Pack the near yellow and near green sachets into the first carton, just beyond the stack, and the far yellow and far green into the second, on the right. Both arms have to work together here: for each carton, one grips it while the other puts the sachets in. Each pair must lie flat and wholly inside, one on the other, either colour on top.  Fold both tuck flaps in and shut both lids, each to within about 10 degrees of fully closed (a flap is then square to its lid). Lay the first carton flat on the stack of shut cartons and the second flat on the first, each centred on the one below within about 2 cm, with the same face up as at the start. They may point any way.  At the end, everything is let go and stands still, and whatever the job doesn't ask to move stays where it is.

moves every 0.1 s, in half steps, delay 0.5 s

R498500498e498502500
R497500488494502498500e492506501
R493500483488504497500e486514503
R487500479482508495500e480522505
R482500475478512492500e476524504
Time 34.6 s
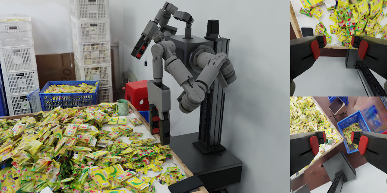C520 R477626824449584481524535590106e531583892 L513680588504600501468500595106e551616564

R476502470475514490500e470528504
R472504466471516488500e464536503
R471504462467518486500e460540503
R467504456465520484500e454542501
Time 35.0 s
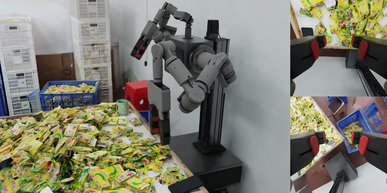C520 R476626824450584480528538588106e530584892 L513680588504600501468500595106e551616564

R463506451463524479500e450544497
R459510449462526475500e448548494
R458514445462526473500e445552490
R458516441462528471500e441554486
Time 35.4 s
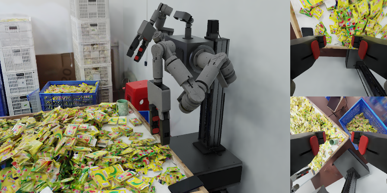C520 R471628819454583470543550575106e523590893 L513680588504600501468500595106e551616564

R456518435462530467500e439556480
R457522429462530463500e438558474
R459528425463530459500e438562470
R461530421465530457500e436562464
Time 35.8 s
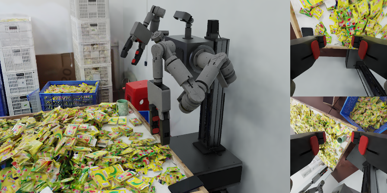C520 R462631810459581457564558550106e513600892 L513680588504600501468500595106e551616564

R466538413469528454500e443558458
R468538408471530454500e445558452
R475544400473530452500e444560444
R479544394475528452500e446558438
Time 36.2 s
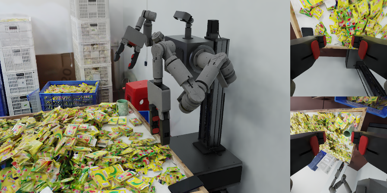C520 R453636797467577445586548516106e501611888 L513680588504600501468500595106e551616564

R487548393481526451500e448554434
R496548389485526451500e451548428
R504546384487526453500e457550423
R510548384489526453500e463548421
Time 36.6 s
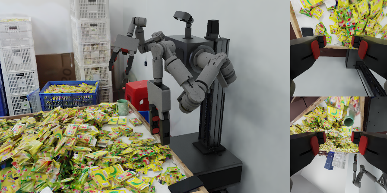C520 R445645780478573435597517486106e488624878 L513680588504600501468500595106e551616564

R520548383491524455500e469544420
R530546380495522458500e472540416
R534544384497520460500e474532416
R544542387499518462500e482530417
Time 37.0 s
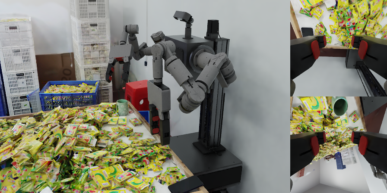C520 R443657758489571430591479464106e478635865 L513680588504600501468500595106e551616564

R548538389500518466500e484526417
R553534393502518468500e488522419
R557530398502516470500e492518419
R561526402504516474500e497516422
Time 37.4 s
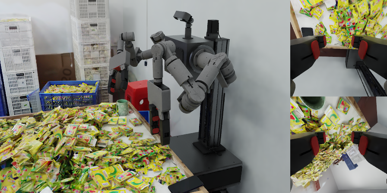C520 R447668735498570429571451450106e472644848 L513680588504600501468500595106e551616564

R563522408504514478500e499514426
R562518416501514480500e505512432
R562516422501512480500e506510436
R561512428503510482500e506506438
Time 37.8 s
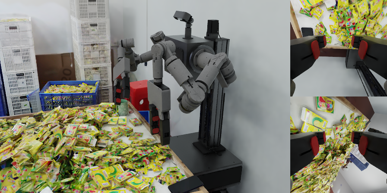C520 R457677713506571430548436440106e469650832 L513680588504600501468500595106e551616564

R561510436503508486500e506504442
R556504442501508488500e509504451
R550504449501508490500e509502457
R545502457501506492500e509502463
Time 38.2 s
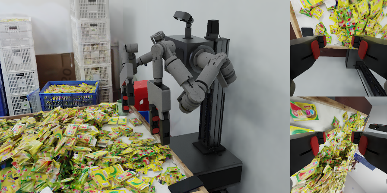C520 R469683695509572431530432433106e469653817 L513680588504600501468500595106e551616564

R539498465500504494500e506500468
R532496470498504494500e506500476
R524496478e505500482
R515498485e503498488
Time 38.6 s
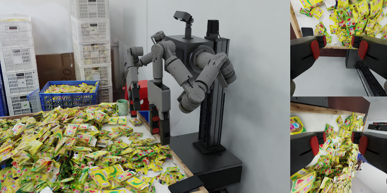C520 R480686683511573432518431430106e471654806 L513680588504600501468500595106e551616564

R511496491e501498492
R506494494
R504494494
R506496494
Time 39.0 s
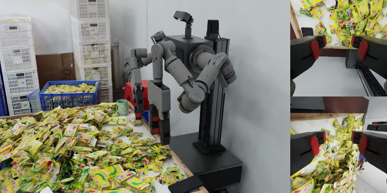C520 R486687677511573432512431429106e472654801 L513680588504600501468500595106e551616564

R506496494
R502496496
hold
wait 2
L465504542500494504500
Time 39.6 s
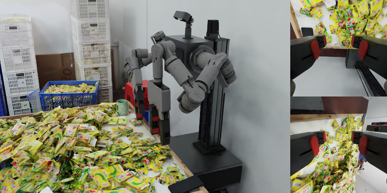C520 R488687676511572432512431429106e472654800 L513680588504600501468500595106e550616564

L430510583500486506500
L415512598501484508500e445478542
L415510598499486508500e447474544
L417510600499486508500
L415512602499484508500
L418514607501486508500
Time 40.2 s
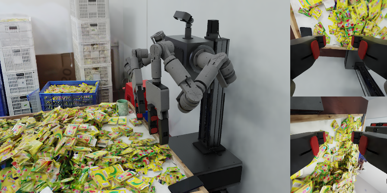C520 R488687676512572432512431429106e472654800 L509681593503600500464501593106e547616567

L423514601499486508500
L429516601499486508500
L435518596499486508500e463522598
L443518598501488508500e469526600
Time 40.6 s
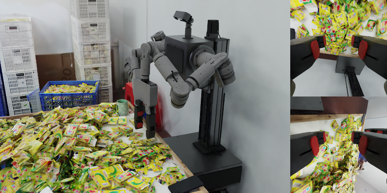C520 R488687676512572432512431429106e472654800 L491683615497600500454498589106e534613578

L447520597502488506500
L451524597500488506500
L453524597499490508500
L453526595500488506500
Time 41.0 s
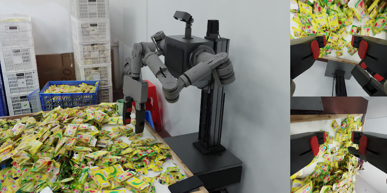C520 R488687676512572432512431429106e472654800 L474687636491600499445496583106e524613596

L453526599502488506500e494488592
L472514556502494504500e498496552
L493502514
hold
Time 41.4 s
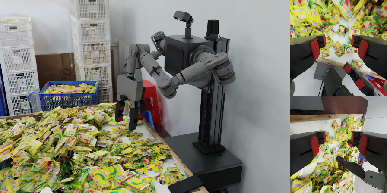C520 R488687676512572432512431429106e472654800 L463692655487599498437493578106e519615615

hold
hold
hold
L488522497498500500468
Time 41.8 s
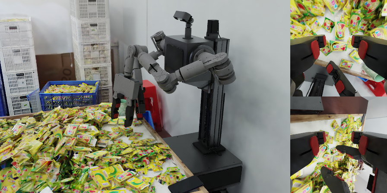C520 R488687676512572432512431429106e472654800 L456695672483599498434490574106e518613629

L474544492496500500468
L474544494498500500510
L480538497498500500505
L482536495
L484536497500500500508
L492540499
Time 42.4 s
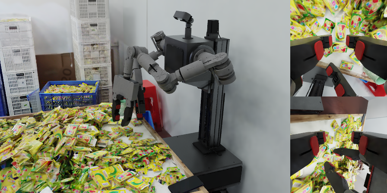C520 R488687676512572432512431429106e472654800 L455699671483599497433491574070e518613629

L498544502
L500536498
L500526498498502500496
L505516492496516498493
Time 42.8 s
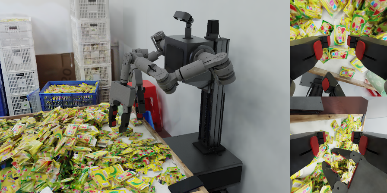C520 R488687676512572432512431429106e472654800 L450707669483598495433492574077e517612630

L509508487494528496505
L513504485494530496506e506524504
L513504485494532496505e508530507
L507504490496518496500
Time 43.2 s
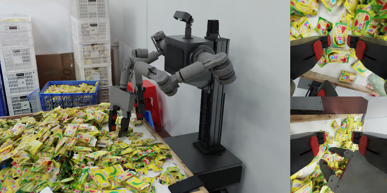C520 R488687676512572432512431429106e472654800 L449715670483599496433492574069e518616630

hold
hold
hold
hold
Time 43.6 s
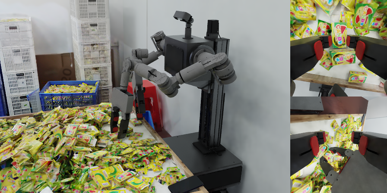C520 R488687676512572432512431429106e472654800 L451716668485599495449497586065e519618630

hold
L500502500
L500502500500500500495
L500500500500500500495
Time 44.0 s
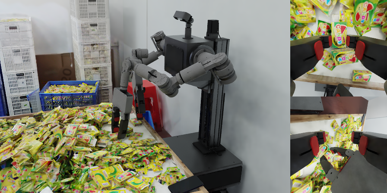C520 R488687676512572432512431429106e472654800 L452717667486599495453498588064e519619630

L500500500500500500495
L500500500500500500495
L500500502500500500495
L500500502500500500495
L500500500500500500495
L500500500500500500495
L500500500500500500495
